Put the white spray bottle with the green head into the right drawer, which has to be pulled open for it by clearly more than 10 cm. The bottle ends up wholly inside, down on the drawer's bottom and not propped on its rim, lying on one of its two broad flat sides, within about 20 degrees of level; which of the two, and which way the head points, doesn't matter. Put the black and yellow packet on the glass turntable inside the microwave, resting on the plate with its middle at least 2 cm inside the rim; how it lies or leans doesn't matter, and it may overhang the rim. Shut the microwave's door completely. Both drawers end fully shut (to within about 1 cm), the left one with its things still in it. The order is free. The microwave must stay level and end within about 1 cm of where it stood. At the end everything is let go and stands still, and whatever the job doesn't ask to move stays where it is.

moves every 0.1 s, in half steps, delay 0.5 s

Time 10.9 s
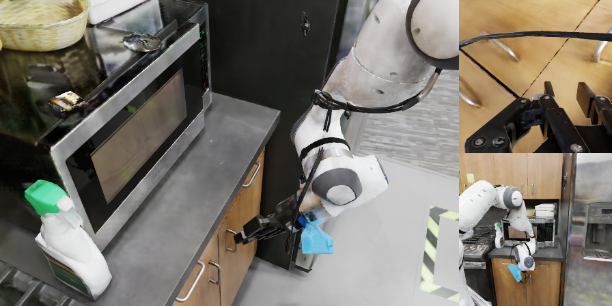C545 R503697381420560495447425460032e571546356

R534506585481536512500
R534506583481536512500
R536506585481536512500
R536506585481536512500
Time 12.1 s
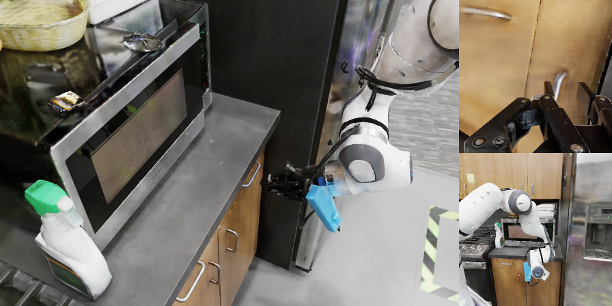C545 R520694421418549530451413508032e584551364

R442556524494502497500
R457548514494500497500
R473538509494500497500
R488530505493502495467
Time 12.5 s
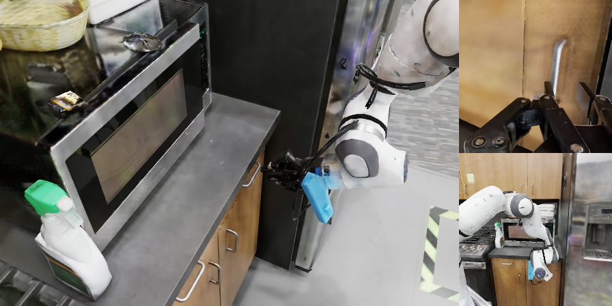C545 R519694431419545538458411516032e584555366

R498524504493502495467
R498520500493502495471
R498518498493502495481
R521510488493502495489
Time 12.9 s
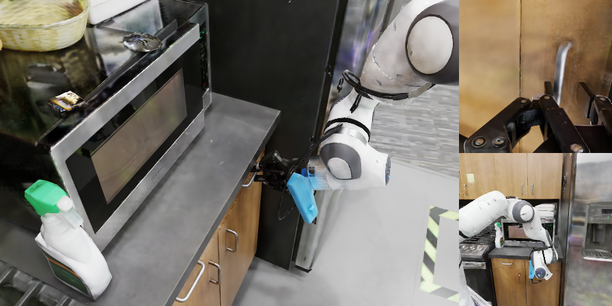C545 R513698434419544538459410517032e581561368

R550510475493500491489
R563510468491500489489
R590510455491500487490
R615510443489500485490
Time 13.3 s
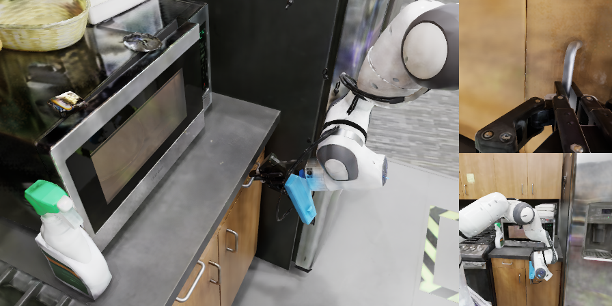C545 R512701435419545538458411518011e580563368

R631510437488500483490
R644510430488500483490
R652510427490500481490
R629510438491500485490
R625510440493500485490
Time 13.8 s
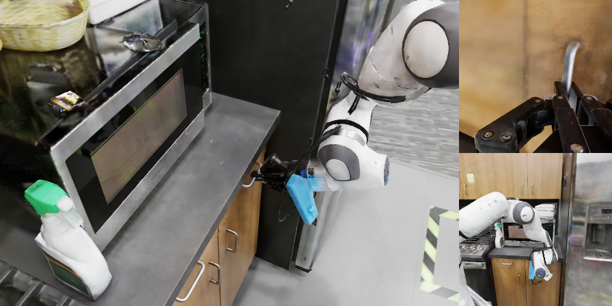C545 R513701434420546538458411518011e580562368

R627510438493500485490
R636510435493500485490
R640510433492498483490
R648510430492500483490
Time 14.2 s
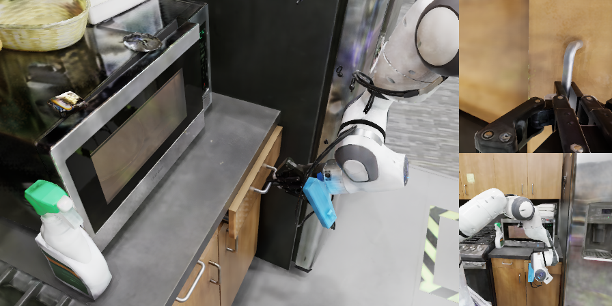C545 R525701429422551536454414521011e584557367

R652510427492500483490
R629510438495500484490
R625510440495500484490
R629510438495500484490
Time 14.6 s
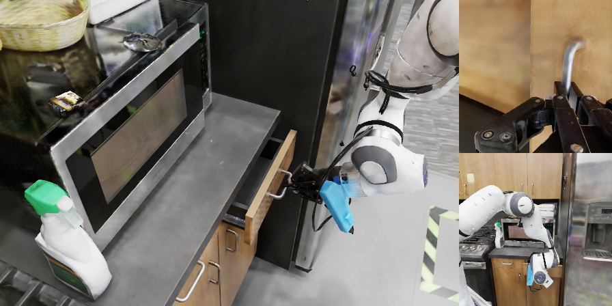C545 R535701424424555535450416523011e586553366

R636510435492500483490
R640510433492500483490
R648510430492500483490
R652510427492500481490
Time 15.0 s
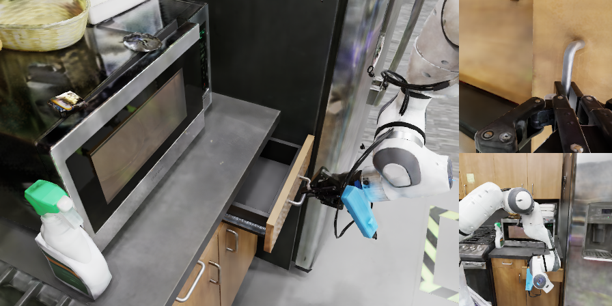C545 R545701419426558534447419525011e589550366

R629510438495500484490
R625508440495502484490
R627508440495502484490
R636508435494500482490
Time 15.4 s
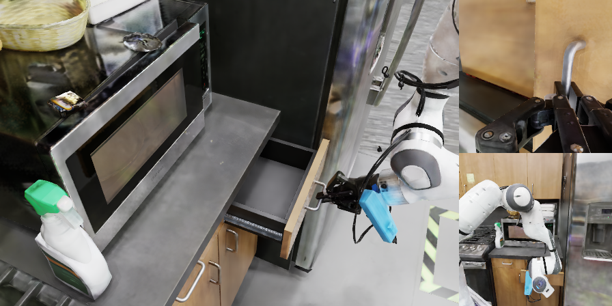C545 R555701415428562533444421526011e592547365

R640508433494500482490
R646508430494502482490
R650508428494502480490
R646508430492502483490
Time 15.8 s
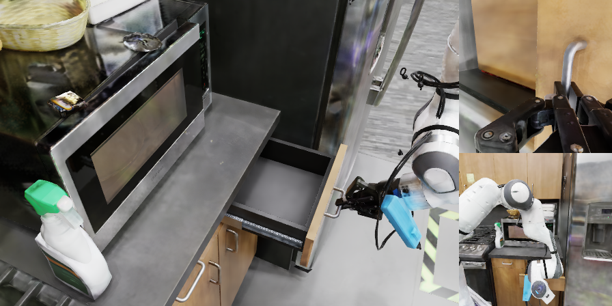C545 R568701409431565531441424528011e596544364

R648508430492502481490
R648508428492502481490
R640508433494502482490
R613508445495502484490
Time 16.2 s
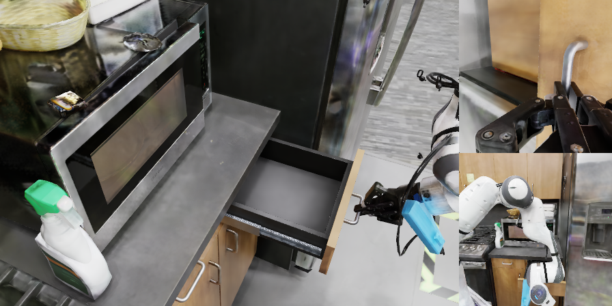C545 R579701404434569530438427529011e599542364

R588508458497502488490
R552508473497500490521
R523510486497500490521
R504510496497500492521
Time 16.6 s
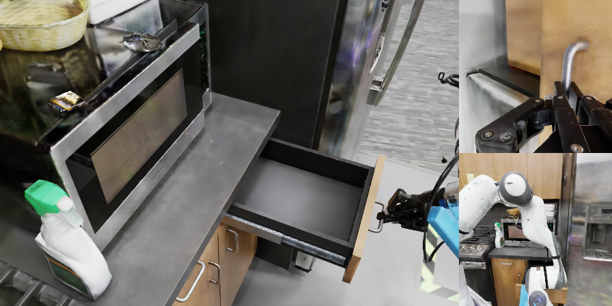C545 R592701398437573528434431531011e602541363

R478506506499500494511
R474504506
R480504500
R505484487
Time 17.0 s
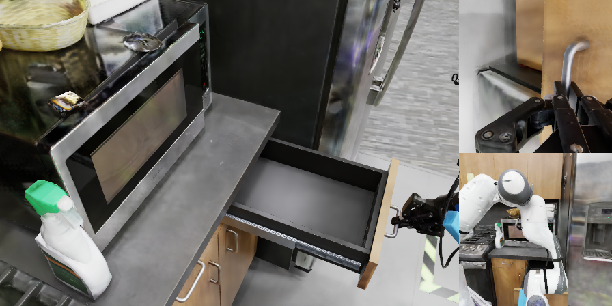C545 R600701395440575528432434532015e605540363

R528464479
R538438474500496496500
R539412468499492492500
R513392473500484484500
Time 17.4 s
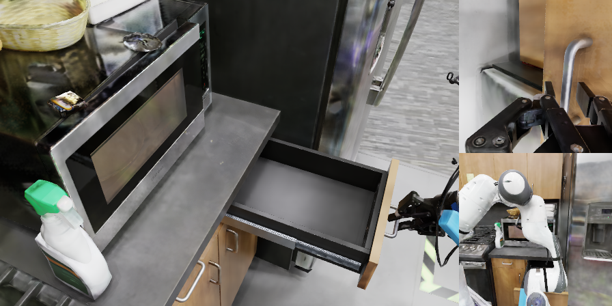C545 R598702396441576528431435532031e604540363

R486380475502478474500
R460374478501472468500
R443372475503468464500
R441372471501466464540
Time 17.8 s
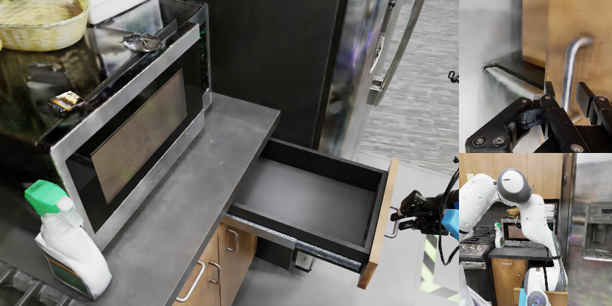C545 R600701396442577528430436531031e603539362

R445372469501466464540
R451372468499466464540
R451372468499466464540
R451372468497466466536
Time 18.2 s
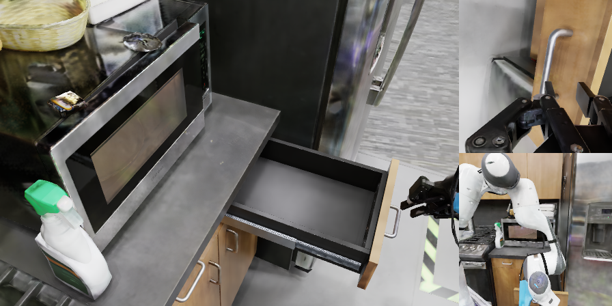C545 R602687396451584523418447522031e601525350

R449374467497466466527
R454382464497468468518e574456352
R459386466499468468509e567466361
R471412467500476474500e552476389
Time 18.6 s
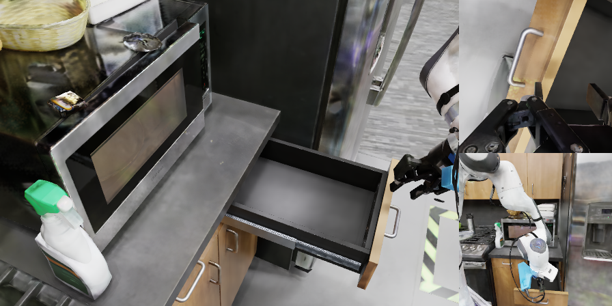C545 R594670395466593514407465507057e597513331

R483440465498484484500e538484416
R501466466497492492500
R513490467494498497500
R517500468494498497500
